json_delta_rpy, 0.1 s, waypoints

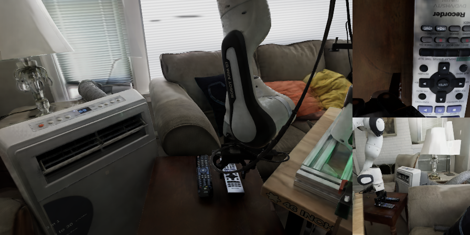R 265 197 21, 3 2 -100, 72 70 3, 73. Camera -12 675 513, 68 -59 -44, -68 -73 -6

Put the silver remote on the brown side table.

{"arm": {"position": {"x": -0.8, "y": -2.0, "z": 0.5}, "rotation": {"roll": -0.1, "pitch": 0.5, "yaw": 0.3}, "grip": 0.84}}
